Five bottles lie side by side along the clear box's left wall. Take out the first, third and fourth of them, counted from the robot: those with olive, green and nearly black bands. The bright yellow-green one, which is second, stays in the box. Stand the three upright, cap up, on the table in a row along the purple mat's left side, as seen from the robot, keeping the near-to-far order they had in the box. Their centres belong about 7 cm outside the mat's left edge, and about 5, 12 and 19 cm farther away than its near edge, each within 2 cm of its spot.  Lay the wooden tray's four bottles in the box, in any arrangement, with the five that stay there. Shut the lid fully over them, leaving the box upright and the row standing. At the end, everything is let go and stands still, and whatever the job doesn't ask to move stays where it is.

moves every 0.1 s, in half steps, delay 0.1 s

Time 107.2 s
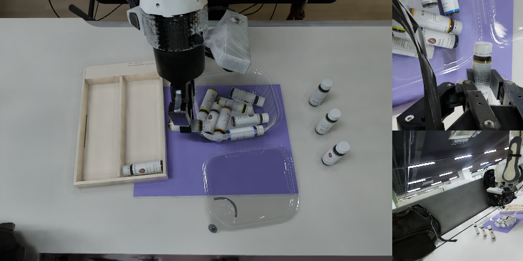C564 R497617310504596473488473404021e487477408

R549472567523520505490
R560476573527524504490
R552474562521518504490
R559474560523518505490
R559474563523520505490
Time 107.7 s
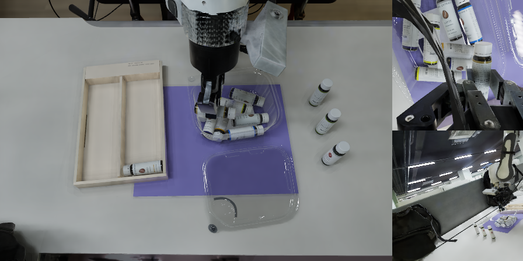C564 R508617318503599485476486404021e495473409

R566478567524522504490
R572490567524520504490
R567498566521516504490
R546498553516512504490e543482511
R527510544510506504490e531490502
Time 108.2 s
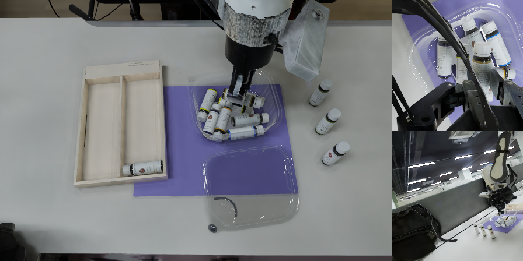C564 R522619326502600498465499406021e501472408

R512520534504504504490
R500518528503502506490
R496522521
R495522514
R494520509
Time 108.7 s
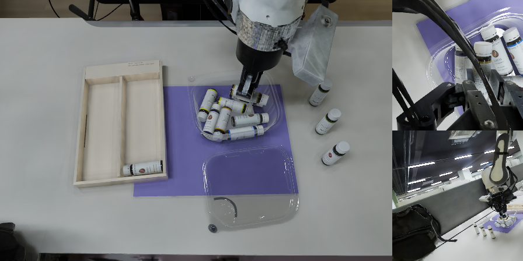C564 R524624331501600502463502407021e504474405

R496516507
R496508504
R496504504
R496504501496498501490
R496506501494496503490
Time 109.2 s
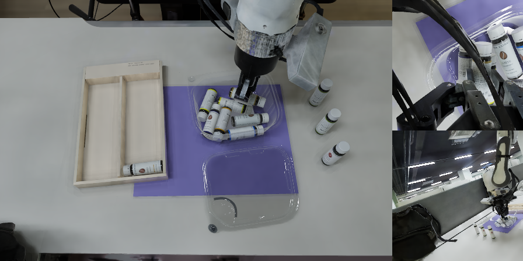C564 R524628332501600502462502407022e504476403

R496506501494496503490
R496502501494496503490
R499496501
R497492500
R497490500
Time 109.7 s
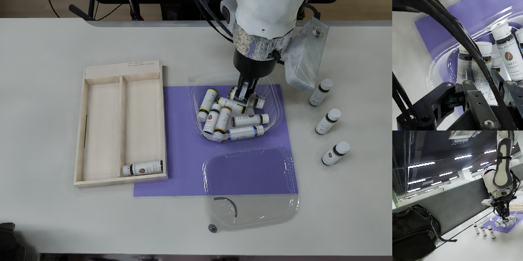C564 R524631332501600502463502407022e504477402

R497490500
R497488500
R496490501
R496490504
R496490504
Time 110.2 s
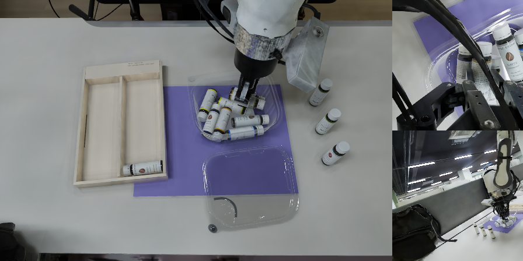C564 R524630332501600500464500407022e504477402

R494490503
R496490504
R499492504
R500496503
hold
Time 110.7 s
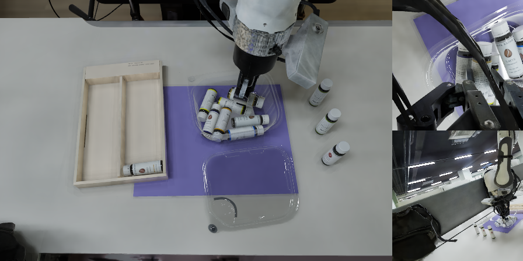C564 R524629332500600499464499407022e504476403

hold
hold
hold
R500504500501502499514
R500504500501502499507
R501504501501500499507
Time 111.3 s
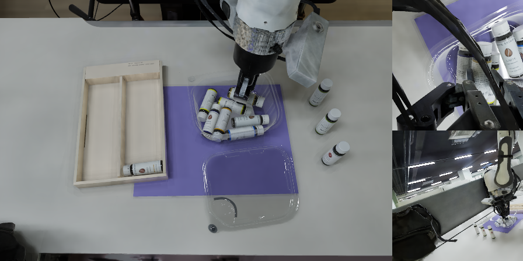C564 R524629332500600499464499407022e504475403

R501504501501500499506
R500484500
R499464499
R484438490494494500500
R469418483490488502500
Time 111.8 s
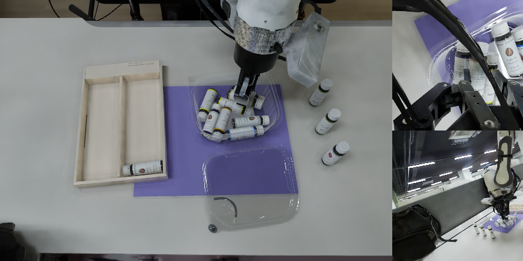C564 R524627331500600498463498407029e504474405

R446422475483478503500
R429434470479472505500
R436456474480474503500
R433476468476472502500
R430490463473470502500
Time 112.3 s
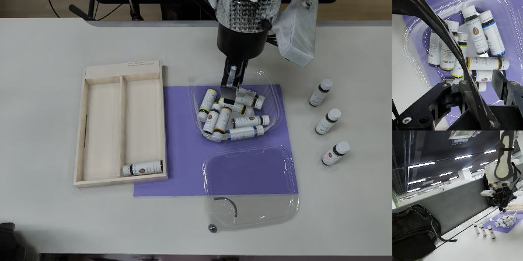C564 R513616324499599486474487404029e502470411

R434496464475470503500
R429502458475470503500
R429506450473468502500
R437508453476470502500
R431510444473468502500e452536475
